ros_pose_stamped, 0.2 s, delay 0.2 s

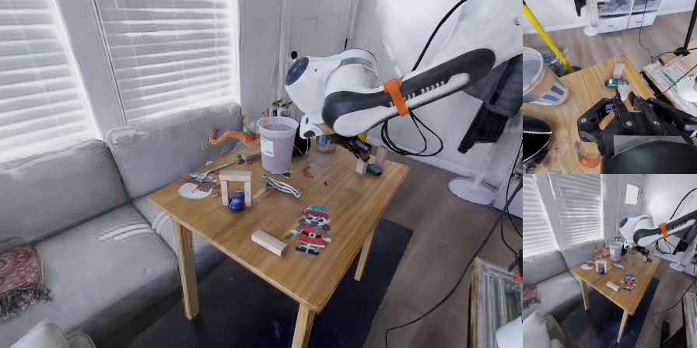R 483 -145 68, -37 -58 -72, -87 50 4, 24. Camera 339 587 433, 47 -71 -53, -83 -56 1
pose: {position: {x: 0.4834, y: -0.1446, z: 0.0675}, orientation: {x: 0.470, y: -0.800, z: 0.171, w: 0.331}}
gripper: {position: 0.0243}

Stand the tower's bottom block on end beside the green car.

pose: {position: {x: 0.4807, y: -0.1584, z: 0.0539}, orientation: {x: 0.458, y: -0.802, z: 0.190, w: 0.333}}
gripper: {position: 0.0001}
